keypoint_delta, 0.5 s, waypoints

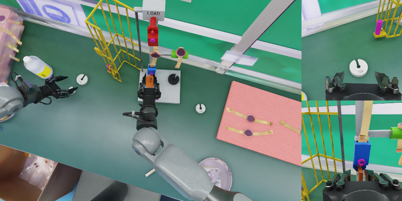R -5 844 317, 2 35 94, 100 0 -2, 33. L -370 940 314, 50 70 50, 71 0 -71, 73. Camera 997, 0 97 24, 100 0 0

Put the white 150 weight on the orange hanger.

R499487471495501499504501499 L513519515504500496497500503
